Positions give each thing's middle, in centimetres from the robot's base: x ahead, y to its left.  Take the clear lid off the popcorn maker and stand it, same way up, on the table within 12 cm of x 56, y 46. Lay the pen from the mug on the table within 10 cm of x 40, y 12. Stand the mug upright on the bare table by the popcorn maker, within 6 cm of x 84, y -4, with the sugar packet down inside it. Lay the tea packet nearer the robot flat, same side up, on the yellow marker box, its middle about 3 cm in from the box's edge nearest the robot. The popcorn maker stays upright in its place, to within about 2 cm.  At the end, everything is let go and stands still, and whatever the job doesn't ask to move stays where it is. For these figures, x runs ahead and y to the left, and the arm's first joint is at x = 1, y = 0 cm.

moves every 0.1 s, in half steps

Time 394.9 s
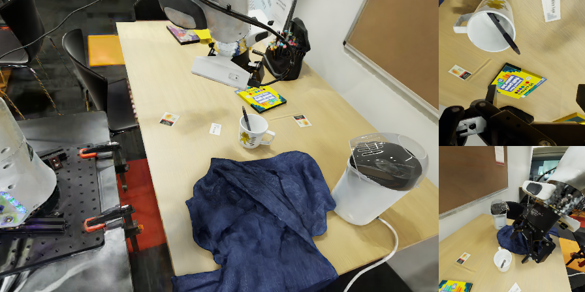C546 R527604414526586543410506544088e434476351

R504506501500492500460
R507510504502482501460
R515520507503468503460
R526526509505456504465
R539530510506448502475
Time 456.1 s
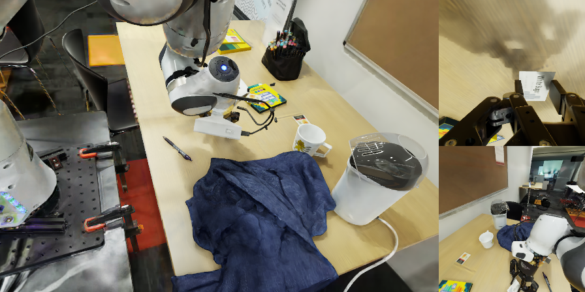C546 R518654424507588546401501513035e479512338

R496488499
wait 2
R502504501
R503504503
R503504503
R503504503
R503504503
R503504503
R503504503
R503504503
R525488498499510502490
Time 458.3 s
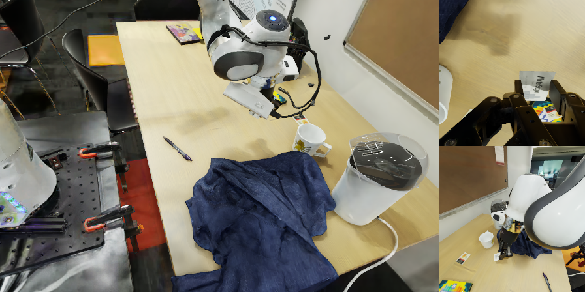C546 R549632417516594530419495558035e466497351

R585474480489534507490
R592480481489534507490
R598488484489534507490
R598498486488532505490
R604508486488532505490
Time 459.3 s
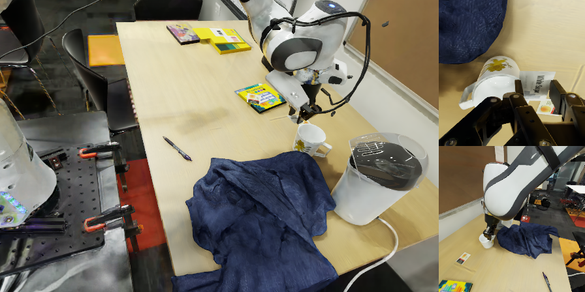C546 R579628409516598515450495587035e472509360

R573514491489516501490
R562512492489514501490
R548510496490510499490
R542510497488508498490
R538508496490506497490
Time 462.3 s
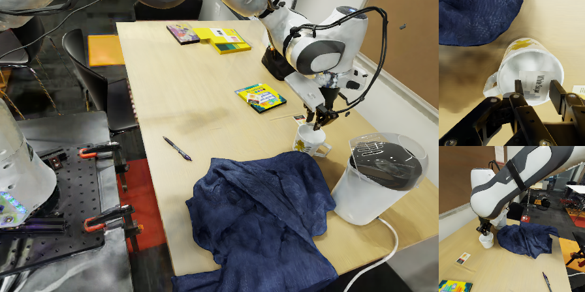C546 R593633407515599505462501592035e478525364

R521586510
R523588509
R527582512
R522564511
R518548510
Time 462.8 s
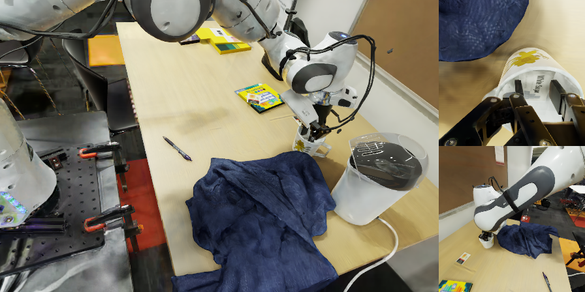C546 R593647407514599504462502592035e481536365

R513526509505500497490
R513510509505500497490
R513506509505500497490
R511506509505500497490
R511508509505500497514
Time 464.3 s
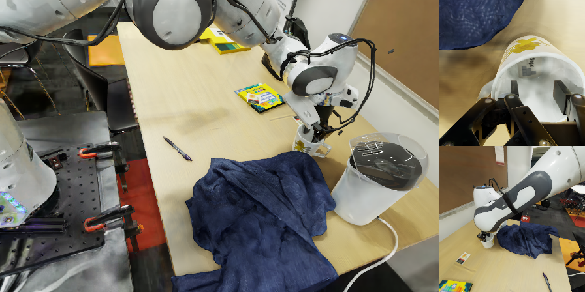C546 R597645408518598507462501593043e481538365

R465396489499500504478
R459420486498498506481
R455450485496498507491
R455476485495498509500
R458492485495498509500
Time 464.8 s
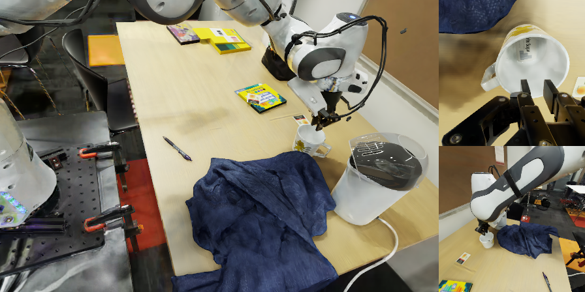C546 R597634408519598508463500593022e479529364

R461496488495498509500
R465494489496498507500
R469492490496498507500
R473496488498498506500
R481502489
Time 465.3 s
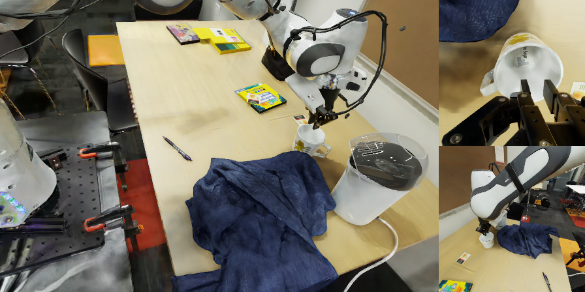C546 R594632408517598507462500593022e478526364

R488508490
R495510493
R501508498
R507504501
R509500502
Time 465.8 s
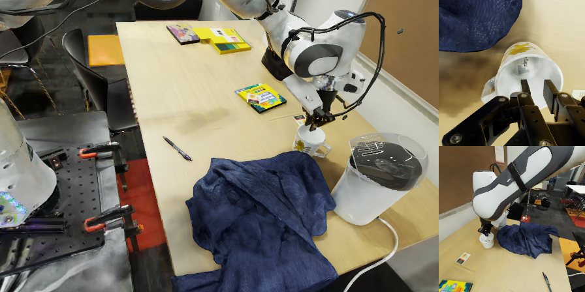C546 R591633406515599506462500592022e478524364

R509500502
R509500502
R509500502
R509500502
R509500502
R509500502
R509500502
R506502502
R506504502
R503506503
R503506503
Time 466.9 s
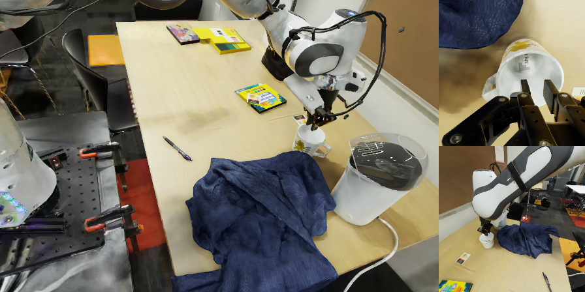C546 R592633406515599506462500592022e478524364

R503506503
R502504501
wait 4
R499498502e499498502
R497496503503500500500e499496502
R498490506506498500500e497492500
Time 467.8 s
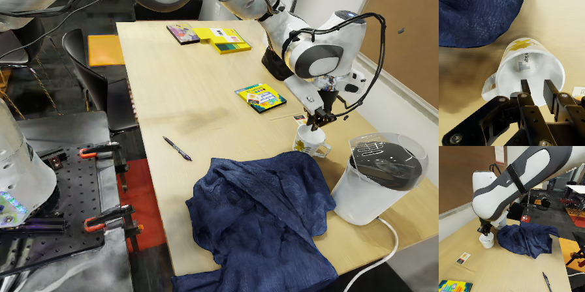C546 R593633407516598507462500592022e478525364

R497484510510496501500e496486499
R494478513516494500500e494480498
R493470515520494501500e490472497
R491460513524494499500e487462494
R490450512527492496500e482452493
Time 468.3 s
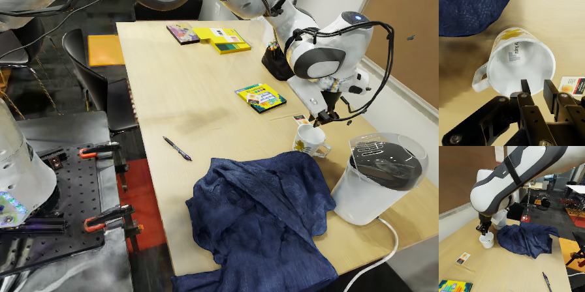C546 R595630410517597519458490590022e478524363

R488444508528492495500e478442492
R486438504528494492500e475436489
R484434497530496489500e472430489
R484430491530498486500e468426488
R483428483530498483500e465422486
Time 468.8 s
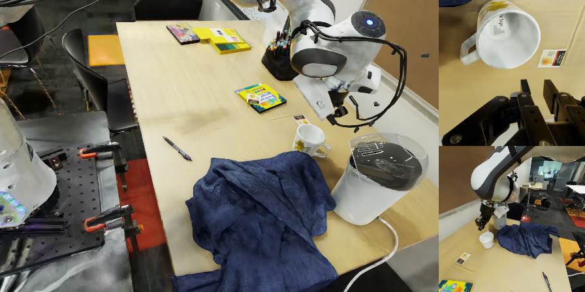C546 R598620412523589538454476585022e476518362

R484426473527502481500e463422484
R483424464527504478500e460420485
R484426454524508475500e457420482
R481428445521510476500e455420482
R478432437516512475500e453422481
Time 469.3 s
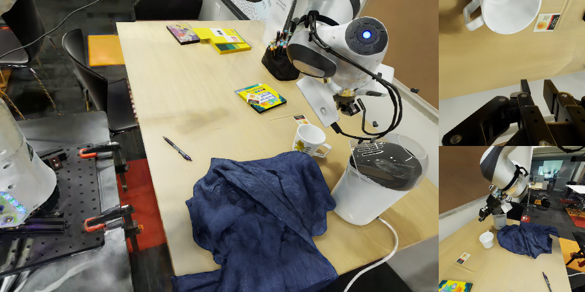C546 R602608405539576551452469582022e472510359

R473436430514516475500e452422480
R468440423511518475500e450424478
R459446418509520477500e447426479
R455452414505522478500e447428479
R448458413503524481500e447430479
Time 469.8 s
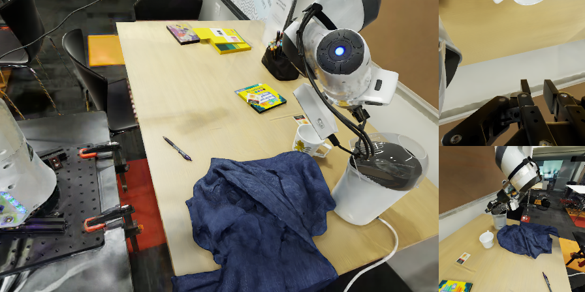C546 R603599391559564550458471586022e467501357

R442464414500524484500e446434477
R437470420499524486500e447436479
R434476423496524489500e449440477
R430480428497522492500e450444478
R430484435495520496500e451448477
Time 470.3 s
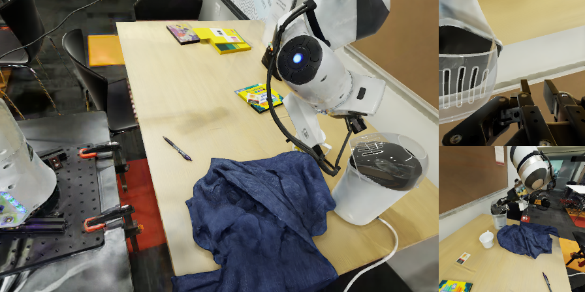C546 R598595375572557539470475592022e462494354

R429486442495518496500e453452478
R432488450496516499500e456456481
R434490460496514499500e459460481
R441492468497512500500e463464484
R447492476499508502500e466468487
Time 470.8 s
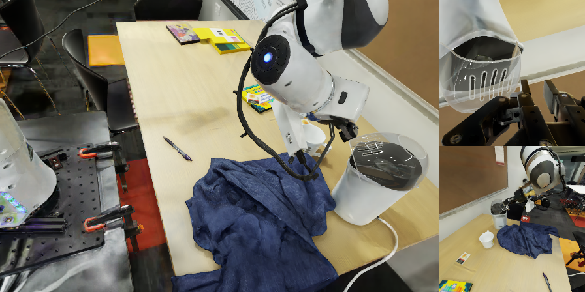C546 R592595367577556530479478595022e459490352

R453492484499506502500e471474488
R461492490e474476491
R466490497
R469490500
R472490499
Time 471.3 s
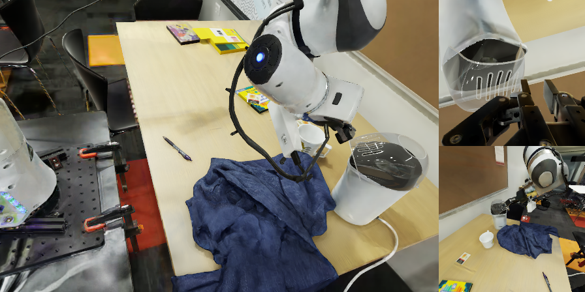C546 R590595365577557528480479596022e457489351

R472492499
R474492499
R482492500
R490494499
hold
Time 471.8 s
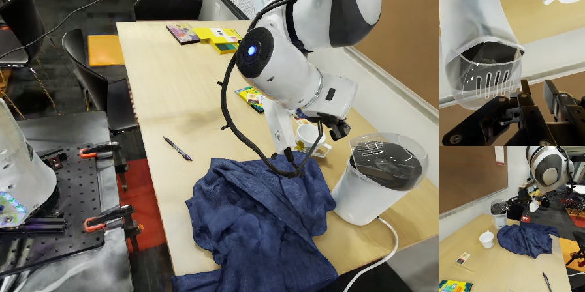C546 R587593365577557528481479596022e455487350

hold
R504504501
R506504500
R506504500
R506504500
R506504500
R506504500
R506504500
R506504500
R507524501501500496500
R508544499503498490500
R512566502507498482500
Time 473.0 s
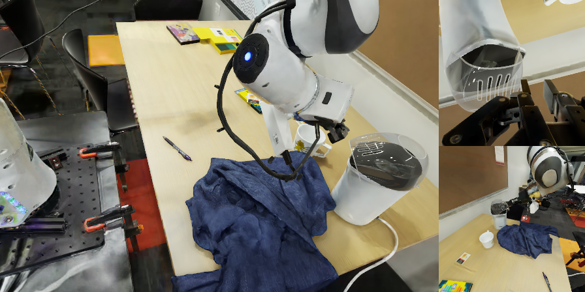C546 R587596365578555528481478596022e456488351

R510582501510498479500
R507588501508498478500
R507586501508498478500
R516564506507498480500
R523542509507498482500
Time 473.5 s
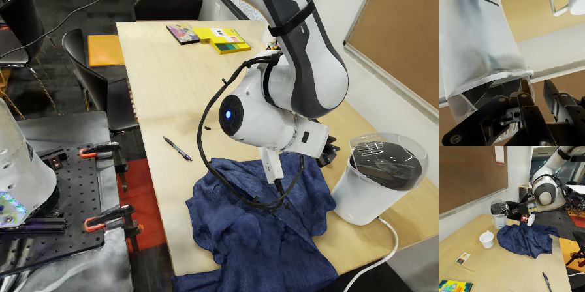C546 R589612365584544531478476594022e463495354

R532518512506498487500
R541500514505498488500
R548492515503500490500
R551490514503500490500
R551494514505500491500
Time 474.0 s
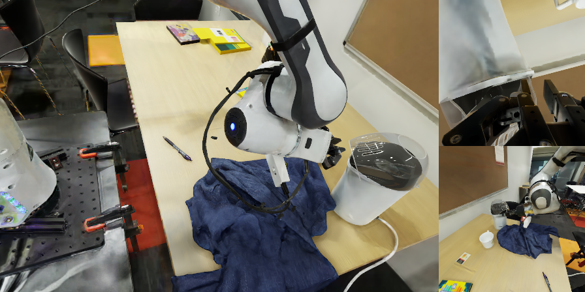C546 R594613367586539532476476594022e467500356

R551498514505500491500
R551500514505500491500
R551502514505500491500
R539502510505500494500
R527502505504500495500
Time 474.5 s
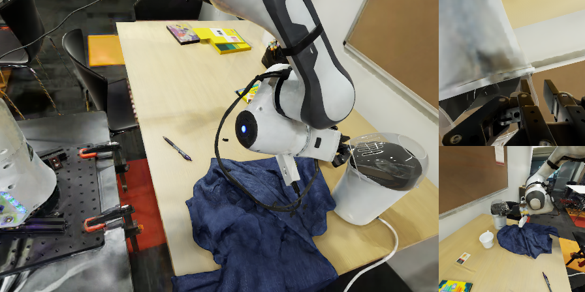C546 R601613369588536533475476594022e469504357

R517500501505500497500
R513498500505500497500
R510498501505500497500
R509498502505500497500
R507498501506500500478
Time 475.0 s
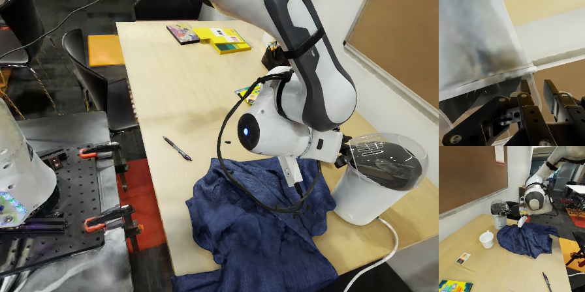C546 R602612369588534533474476594021e470505357

R504500501504500501478
R503500503503500500481
R500500506503500500491
R499502504
R496504505
